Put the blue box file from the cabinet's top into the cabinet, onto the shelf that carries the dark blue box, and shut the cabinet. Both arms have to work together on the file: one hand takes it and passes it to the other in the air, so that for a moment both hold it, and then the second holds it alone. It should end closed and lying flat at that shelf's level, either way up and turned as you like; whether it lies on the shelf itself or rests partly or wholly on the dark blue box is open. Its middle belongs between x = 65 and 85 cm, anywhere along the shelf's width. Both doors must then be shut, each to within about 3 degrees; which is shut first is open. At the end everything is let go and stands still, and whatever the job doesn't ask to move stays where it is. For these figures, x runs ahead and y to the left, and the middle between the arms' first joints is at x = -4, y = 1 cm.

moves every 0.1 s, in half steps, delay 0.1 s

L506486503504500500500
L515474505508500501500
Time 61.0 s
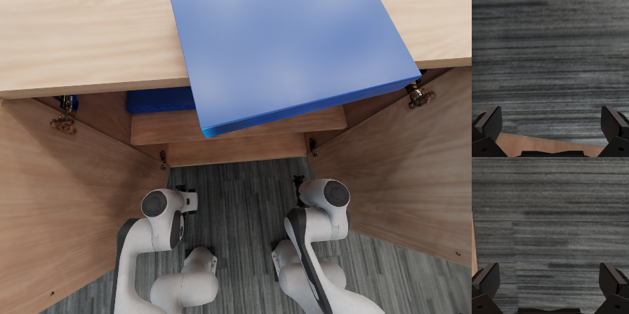C578 R571709253500600503509503401085e580628132 L446712242499600499506499400085e456627125

L533438511518500500500
L553406513528500501500
L576370517540500500500
L590346516548498499500
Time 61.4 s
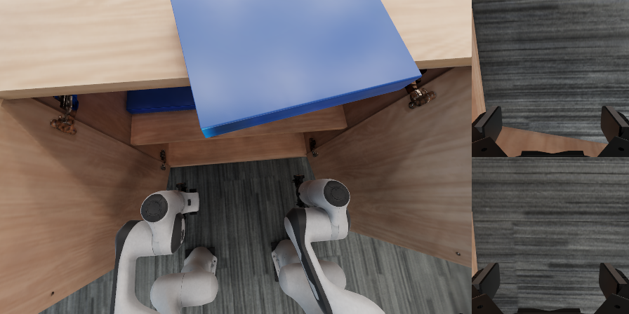C578 R571709253500600503509503401085e580628132 L449704245497600507505507400085e456629121

L598336515550498499500
L598334513552498499500
L596338517550498497500
L594342519550500497500
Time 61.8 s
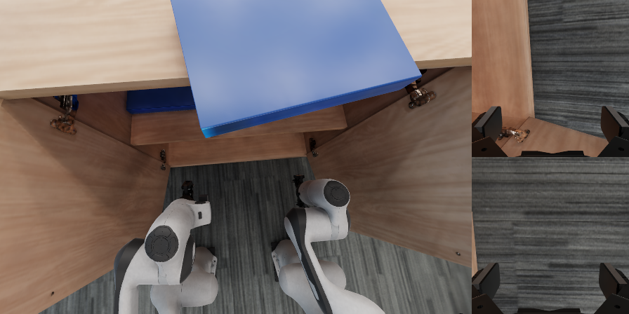C578 R571709253500600503509503401085e580628132 L463679249496594533504533406085e457636110

L593344523548500497500
L593344525548500497500
L595344525548500495500
L595342525546500496500
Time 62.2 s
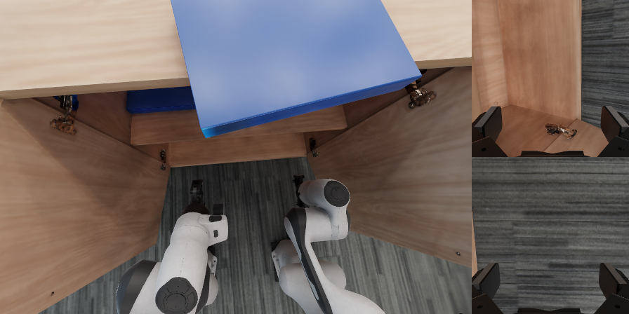C578 R571709253500600503509503401085e580628132 L476654253495582557502557418085e458641105

L593342525546498498500
L589340526546498498500
L583340530548496499500
L580340535546496502500
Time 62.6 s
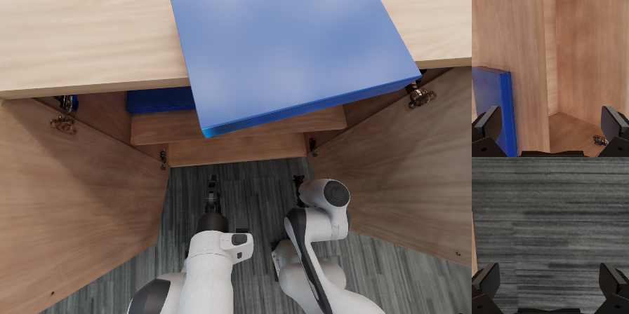C578 R571709253500600503509503401085e580628132 L491629255498564576501576436085e462641104

L578340541546496502500
L581338545546496502500
L583336550546496502500
L583336552546496500500
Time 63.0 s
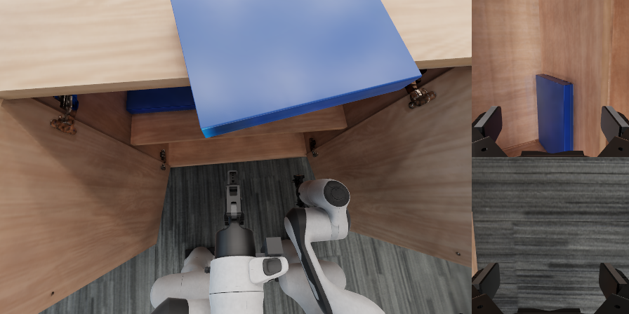C578 R571709253500600503509503401085e580628132 L503604257497542591501591458085e469641107

L585334552546498500500
L585332552546498500500
L579342551542498500500
L573354547538498498500
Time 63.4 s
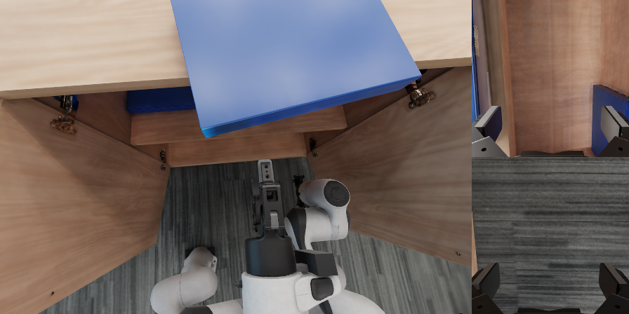C578 R571709253500600503509503401085e580628132 L516580261497517598499599483085e479639114

L554386541528500499500
L540414536522500498500
L521448528512500497500
L510470523506500497500
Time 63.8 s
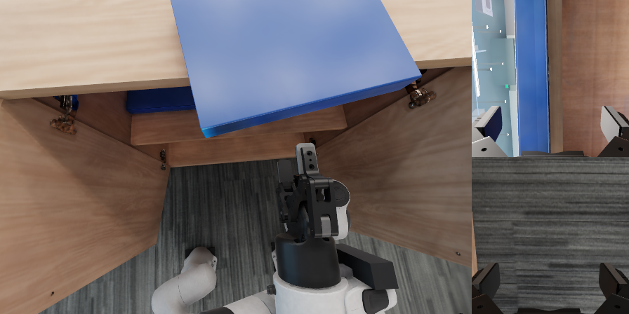C578 R571709253500600503509503401085e580628132 L524564265496502600499600498085e486637121

L506486520
L504490518
L504494518
L504494518
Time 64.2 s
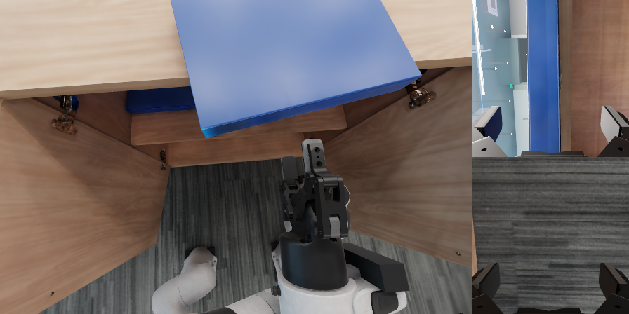C578 R571709253500600503509504401085e580628132 L525562265496500600499600500085e487636123

L504496518
L503496514
L501496508
hold
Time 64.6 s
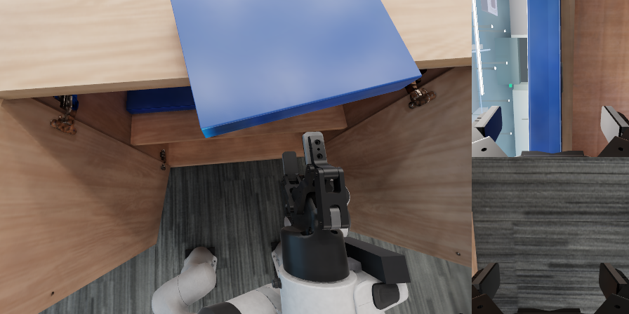C578 R571709253500600503509504401085e580628132 L525561267496500600500600500085e486635125

hold
L502502496
L500502496
L500504496
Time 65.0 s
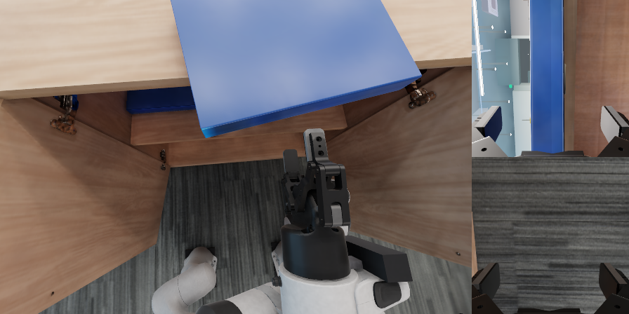C578 R571709253500600503509504401085e580628132 L526561268496500600500600500085e486634126

L498502496
L498502496
L497502506
L497502514
L496500543
L496500567
L497496593
L499492611
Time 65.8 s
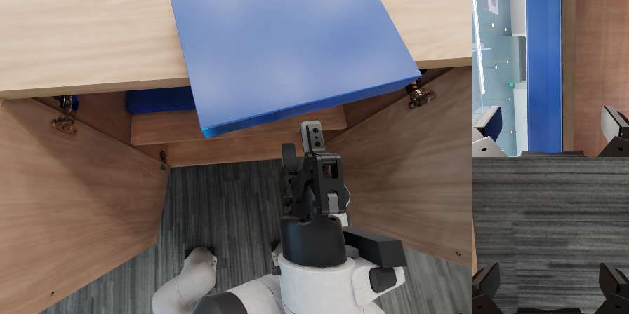C578 R571709253500600503509504401085e580628132 L525562272495500600499600500085e487634128

L500488602
L502486586
L503486556
L507486531
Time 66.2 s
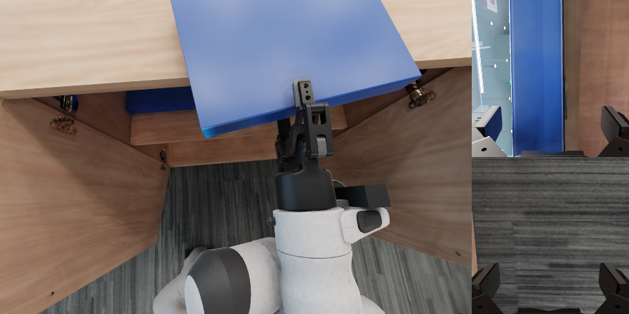C578 R571709253500600503509504401085e580628132 L524562286494500600499600500085e488630139

L507488513
L509492505
L506496503
L505498506
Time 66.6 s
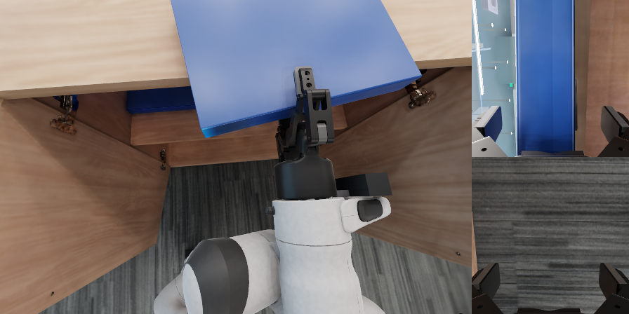C578 R571709253500600503509504401085e580628132 L524561288495500600500600500085e488629142

L503500506
L503500506
R494490505500494500500 L501500506498502500460
R487480511502488502500 L501498506500502500460
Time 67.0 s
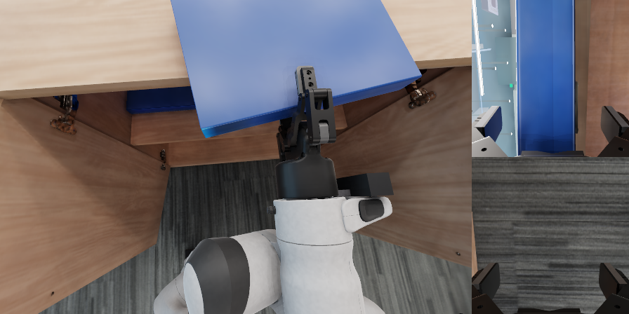C578 R571709253500600504509504401085e580628132 L525561289496500600500600500085e488629142

R470450527504470504500 L500498504500500500460
R451428539507454505500 L502498502500500500460
R433402553507438507500 L502488498500500500460
R422386562505428508500 L502480496500500500460
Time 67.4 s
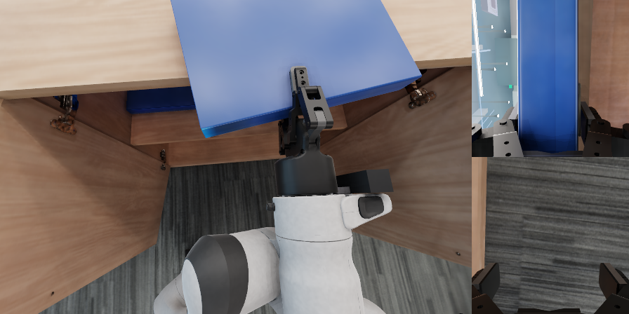C578 R568702257499600508523508403085e581628133 L525560290496500600500600500039e487628143

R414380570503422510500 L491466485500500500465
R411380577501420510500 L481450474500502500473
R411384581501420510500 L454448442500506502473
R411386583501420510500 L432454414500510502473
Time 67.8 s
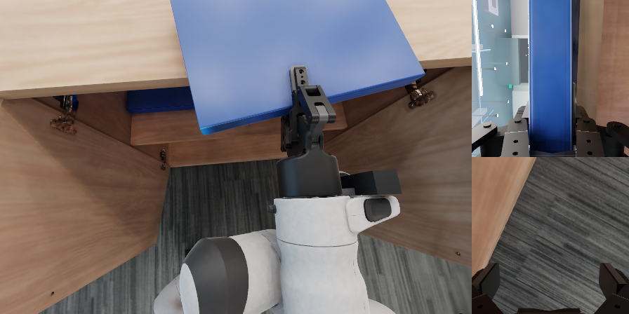C578 R557683265493599514557515419085e586626139 L524557288496499600501600501027e485628143

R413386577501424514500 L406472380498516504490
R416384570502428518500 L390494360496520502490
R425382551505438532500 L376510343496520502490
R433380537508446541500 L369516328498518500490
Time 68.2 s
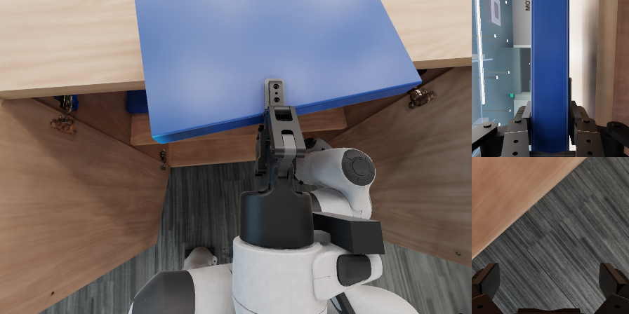C578 R545665274481597513581523446085e587622150 L512550276503500600500600500027e475627134

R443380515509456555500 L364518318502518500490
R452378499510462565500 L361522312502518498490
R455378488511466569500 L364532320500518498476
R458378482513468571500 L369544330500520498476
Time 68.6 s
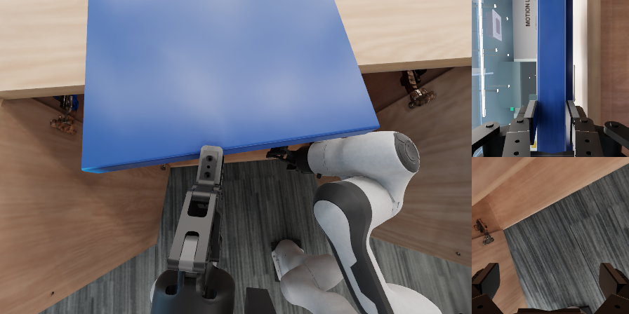C578 R537646277452587513580549466085e589621155 L494549255512500599499600500024e461632117

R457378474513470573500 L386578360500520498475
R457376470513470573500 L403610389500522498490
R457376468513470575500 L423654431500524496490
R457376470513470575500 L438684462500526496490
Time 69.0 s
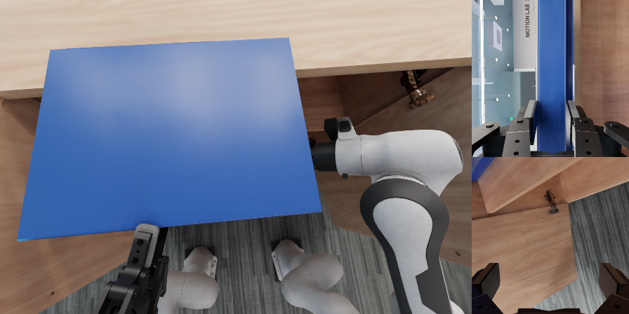C578 R531628275422562510560578480085e594622155 L479556238518501598498600499024e447643103

R459376470515470575500 L444688501502532496490
R459378470515470573500 L445696535500536496490
R463388471515472569500 L448682565496542496490
R467398473512474563500 L456664583495544494490
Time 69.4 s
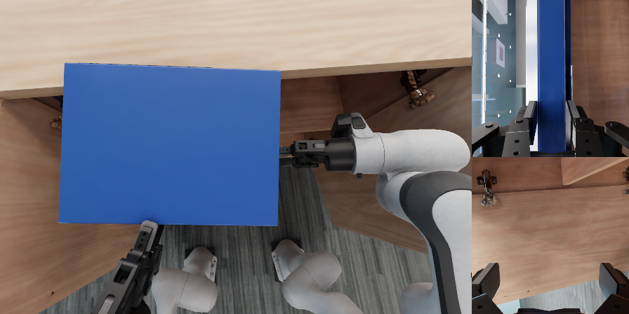C578 R525608272404528501528596493085e599623156 L471576239529499596497600502023e433653097

R476424476509480549500 L470622569497540494479
R482444482508484537500 L480582548499534492489
R489470485504488524500 L490548519501522492500
R493486489504492516500 L492528501501512494500
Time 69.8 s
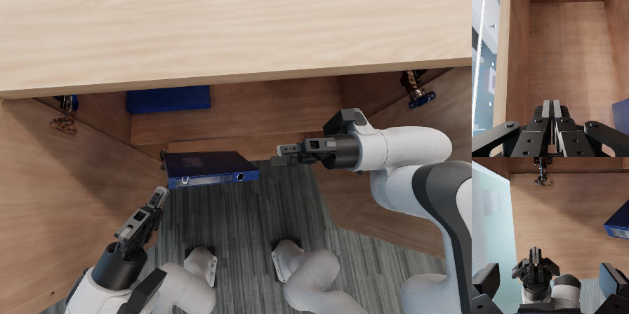C578 R522596270400506494506600499085e602623159 L466592251544502590497600499001e415655104

R497494492503494510500 L495522490501506494500
R497498492503496508500 L493522489502504496499
R497498492501496508500 L493522491502504496499
R497498492501496508500 L491524491502504496499
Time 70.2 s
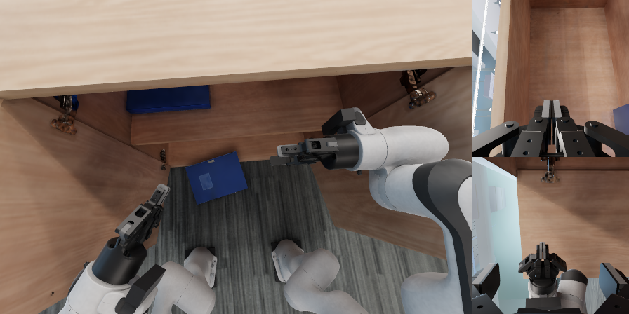C578 R521595269400503493503600499085e602624159 L466592252546501589498600500001e412655106

R499500494501496506500 L491524491500504496499
R499502494 L491520491
R502502496 L491514491
R502500496 L495506494
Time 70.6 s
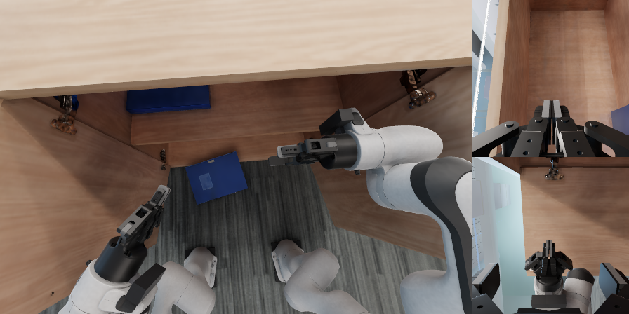C578 R521595269400501491501600500085e603624160 L466595251548501588499600500001e411657105

R502498496
hold
L502496504
L502496504
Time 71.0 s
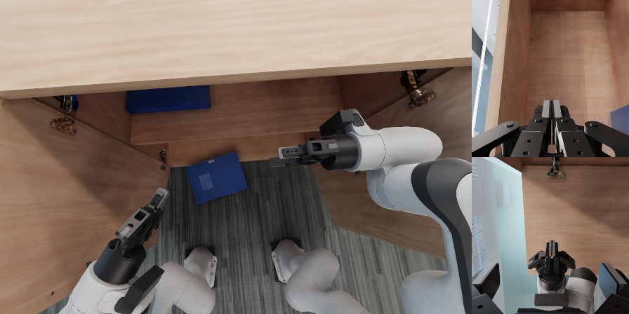C578 R521595268400500491500600500085e603624159 L465596250548500588500600500001e411659104

L502496504
L502496504
L502496504
L502496504
L502496504
L502496504
L502496504
L502496504
L503498506
L501498506
L500498504
hold
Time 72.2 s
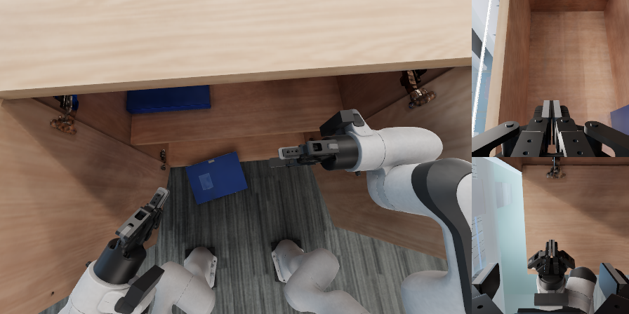C578 R521595268400500491500600500085e603624159 L465595250548500588499600500001e411658104

hold
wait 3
R498516504
R498530504
R499570506501502494500
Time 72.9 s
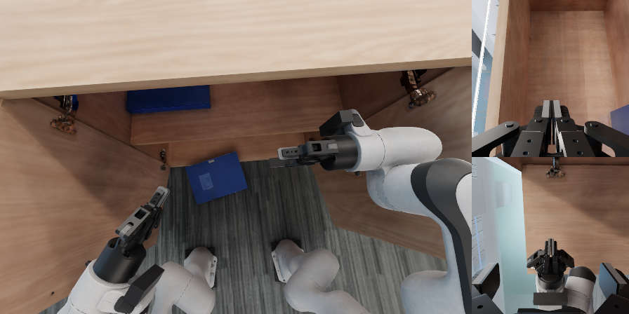C578 R521595268400500490500600500085e603624159 L465595251548501588499600500001e411658105

R501606506501502492500
R505648506503504488500
R511678505504504484500
R514692501504504484500
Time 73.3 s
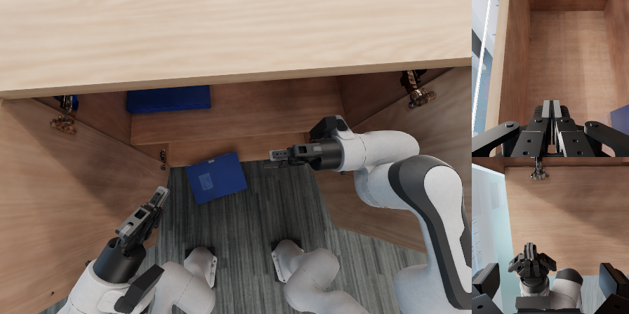C578 R519609270400503491503600498085e603624159 L465595251548501588499600500001e411658105

R516694496504504484500
R516692494504502484500
R516690494506502483500
R516690494506502483500
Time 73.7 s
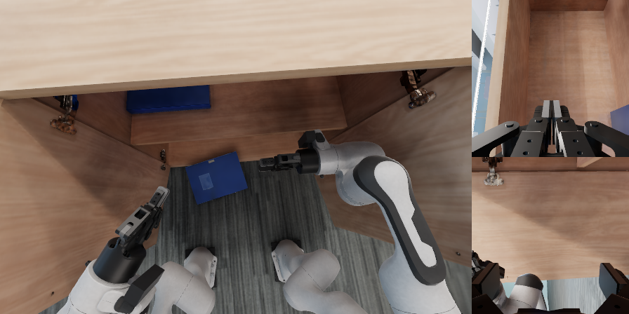C578 R519637271401510492510599499085e603624158 L465595251548501588499600500001e411658105

R514692499506502483500
R513694505504502482500
R513696509504502482500
R512696517504500480500
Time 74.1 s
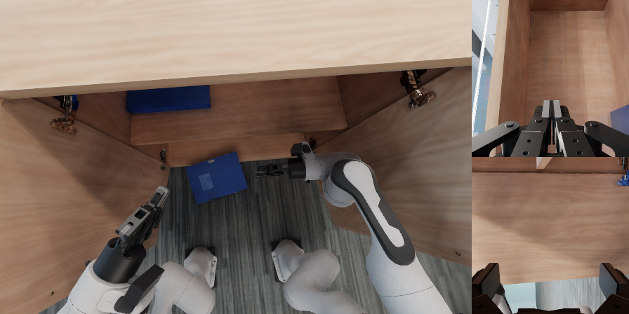C578 R519664270402516494516599500085e602623160 L465595251548501588499600500001e411658105

R512696523504500480500
R509694535504498482500
R506692544502498484500
R501690552503498486500
